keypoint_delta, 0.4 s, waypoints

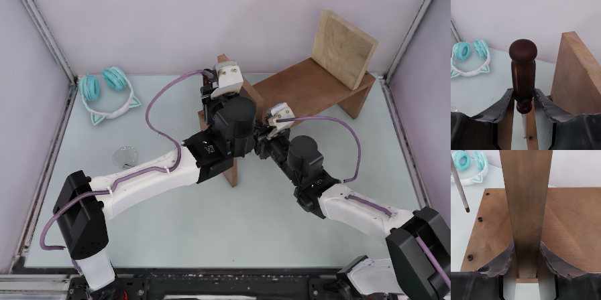R 56 721 528, -53 2 85, 85 -1 53, 19. L -51 608 550, -36 1 93, 93 3 36, 22. Camera 949, -2 84 54, 100 2 0

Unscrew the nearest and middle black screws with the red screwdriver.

R500500500517500510484500490 L425481460512541495551536517
